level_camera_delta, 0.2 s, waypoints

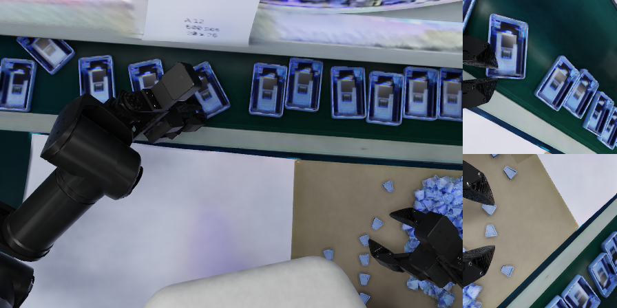R 292 905 12, -38 86 35, 66 -1 75, 60. L -63 901 245, 48 83 28, 50 1 -87, 13. Camera 953, 0 98 17, 100 0 0

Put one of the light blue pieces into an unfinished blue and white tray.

R498502498500501501499 L506502502500500500499
